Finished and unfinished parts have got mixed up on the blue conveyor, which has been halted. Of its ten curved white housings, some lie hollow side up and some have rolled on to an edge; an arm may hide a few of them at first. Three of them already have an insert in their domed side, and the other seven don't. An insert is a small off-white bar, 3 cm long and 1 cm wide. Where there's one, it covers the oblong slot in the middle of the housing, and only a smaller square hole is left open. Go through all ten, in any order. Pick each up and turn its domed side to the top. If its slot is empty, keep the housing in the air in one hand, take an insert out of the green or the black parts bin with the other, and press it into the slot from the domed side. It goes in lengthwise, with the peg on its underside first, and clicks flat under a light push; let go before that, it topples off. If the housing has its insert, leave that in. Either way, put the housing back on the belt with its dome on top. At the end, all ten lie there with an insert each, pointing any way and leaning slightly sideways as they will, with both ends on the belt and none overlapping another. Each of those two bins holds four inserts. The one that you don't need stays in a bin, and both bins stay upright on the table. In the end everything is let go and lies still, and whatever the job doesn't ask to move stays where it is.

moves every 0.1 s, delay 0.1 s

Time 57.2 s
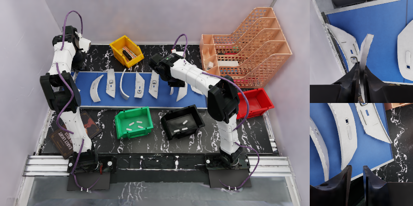C561 R543705388548574547588462471016 L410702410479592533593529479003

R507498453508525516500 L496483495500500529497
R507496460507523514500 L493488498500501528497
R507496467506520512500 L492488502501501527497
R506497472505517510500 L490485504502501525497
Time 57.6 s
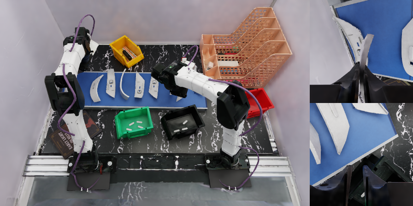C561 R544705376547577543584476451016 L413701408461587531585547475003

R507499472504515508500 L491482504503501524497
R509498465504517509500 L493490506504500525497
R509497458505520511500 L495501506505500527497
R511500455505522512500 L498514506504500525497
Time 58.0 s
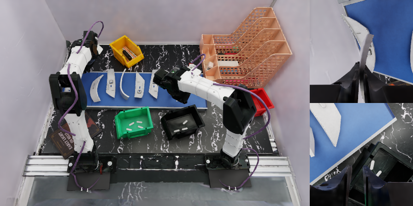C561 R544705368546580540578486438016 L412702408446579531574561473003

R511503456505523512500 L498520508504499522497
R509504469503518508500 L495510510505498516497
R508508477502514506500 L494514511503498513497
R507510483501511504500 L493520508499498510497
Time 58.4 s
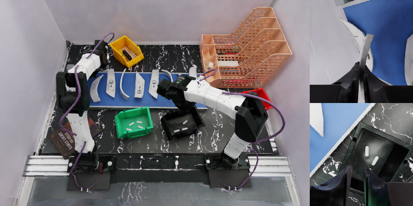C561 R545705358543582537568497427016 L415708408437571533565571471003

R508512484501509503500 L494522505497499509497
R505509488501507503500 L495523503496499508497
R503507493501505503500 L496519502496500507497
R503507495501503502500 L496515503497500507497
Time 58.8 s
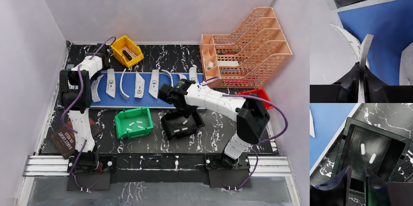C561 R546708354544583534561500421016 L414715410435569531563572471003

R504506495 L496512502497500507497
R504504495 L496512502497500507497
R504502496 L496511501496499507497
R503500496 L495509501497499506497
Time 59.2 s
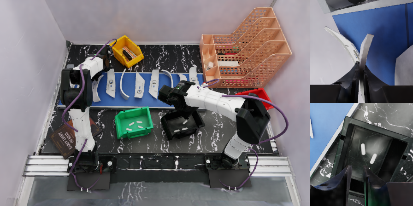C561 R546709354543584534560501420016 L414719410434569530562572470003

R504500495 L496507500497499506497
R505500495 L496503501498500506497
R504500496 L496501501499500506497
R503500497 L496501501499500506497
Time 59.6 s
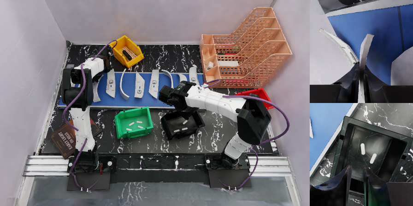C561 R547709353543584534559502420016 L414721410434570529562572468003

R502501498 L496503501499499504497
R501501498 L496506501500498502497
L496506500500498502514
L496506501499498502514
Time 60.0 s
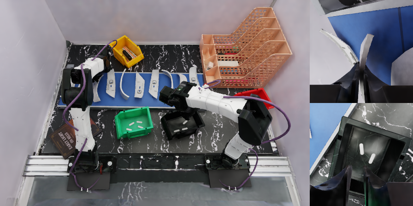C561 R547710353543584534559502419016 L414721410434569529562572469003

L496506501499498502513
L496506501
L496504501
L496503501
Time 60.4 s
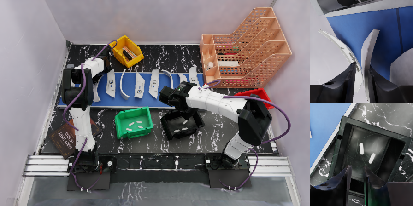C561 R547710353543584534559502419016 L414722410434570529562572468016

L496502501
L496499502
L497496502
L498495502
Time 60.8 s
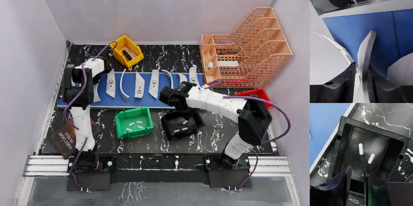C561 R547710353543584533559501419016 L413723410434570527562571468016

L498496500
L499497499
L499498499
hold
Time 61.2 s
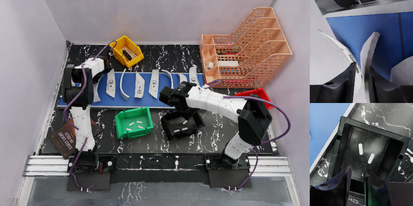C561 R547710352543584533559501419016 L413723411433569527562572469016

hold
hold
R501506501498500500505 L505498500501500501500
R503513501497500501505 L509496500502500501500
R504527501496500502505 L515491500502499502500
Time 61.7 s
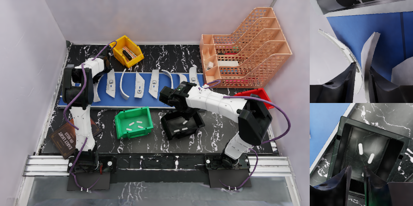C561 R547710352543584533559501419019 L413722410432568527561573470016

R506541501495500502500 L519487500
R505547502496500502500 L524478501502500499500
R501546505498500503500 L525474501501501496500
R496544506 L512468495502500491506
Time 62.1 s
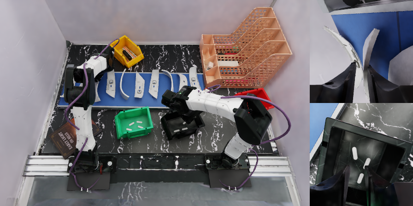C561 R550719351543585529558498419022 L417718411431567528561574472016

R495541505 L500462490503500486506
R496531507503499501500 L492458485507501482509
R499524508504499500500 L486452485511501480506
R500515508504500500500 L485462485514501478510
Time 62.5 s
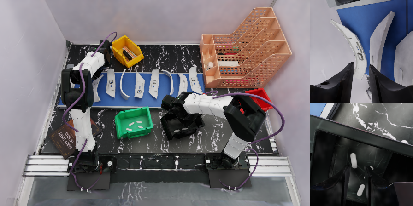C561 R549729351542586529558499419022 L416709410437572529568570476025

R502510507503500499500 L488480485513503476506
R503507506503500498500 L490501487512505474510
R505506505502500498500 L492510492514506473506
R506506504502500497500 L493509495517506473510
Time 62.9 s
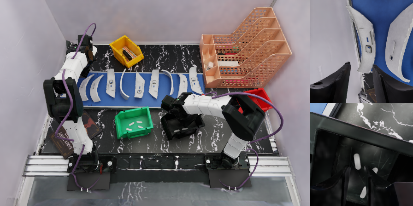C561 R548731352540586530558501419022 L408701403449578536581558488036

R506506504502500497500 L496502498520507473506
R506506504501500497500 L497494500523507474510
R504504503 L498490500525507475506
R502501502 L498489500525507475510
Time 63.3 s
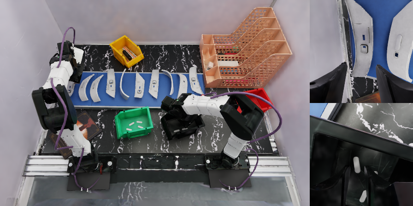C561 R549732353542585531559501419022 L401704397466583545592539498047

L497489500525508476506
L497491503524508477510
L499493505523508480506
L504493508520509483505
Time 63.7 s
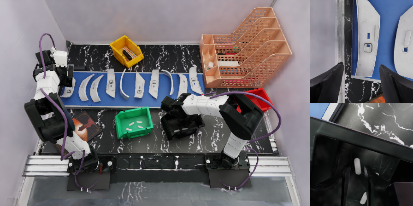C561 R549732353542585532559501419022 L394704392481579558598519506057

L508494510518509486500
L509494512516509489500
L509495511514508492500
L508496510513507493500
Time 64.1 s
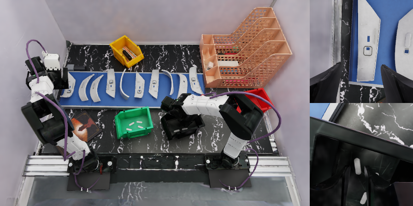C561 R549732353542585532559501419022 L392706392490574566599507507060

L508498511511507494500
L509500511509507495500
L509501511508507496500
L510502510507506496500
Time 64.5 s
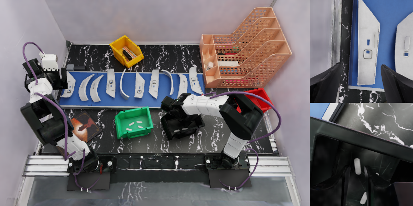C561 R549732353542585532559501419022 L391706393492571570600504507060

L510504508505506496500
L510504507505506496500
L510504506504506496500
L510503506504506496500
